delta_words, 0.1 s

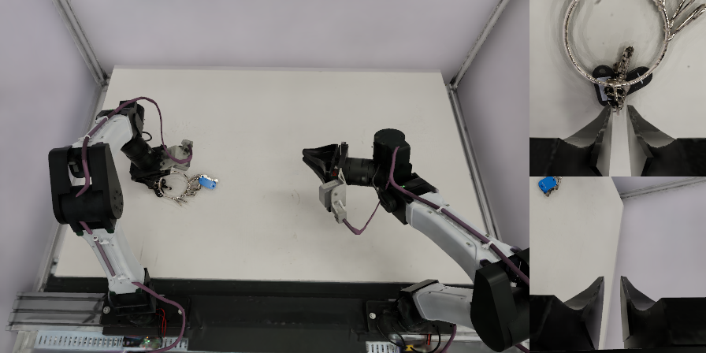R 92 727 466, -94 22 24, -12 -92 37, 12. L -308 918 516, 25 97 -1, 6 -3 -100, 13. Camera 956, 0 87 50, 100 0 0

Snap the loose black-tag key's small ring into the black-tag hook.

R right 0 tipaway 0 close 1 L up 2 close 1
